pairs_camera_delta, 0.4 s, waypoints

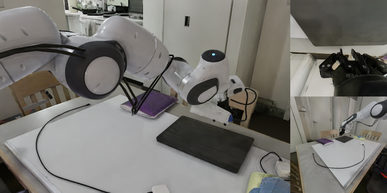R 302 97 949, 29 65 71, -78 -27 56, 41. Camera 535, 0 -91 -42

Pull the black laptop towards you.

position x=+15 y=+20 z=+22 rotation rx=+2.9 ry=+2.3 rz=-1.6 grip=-1
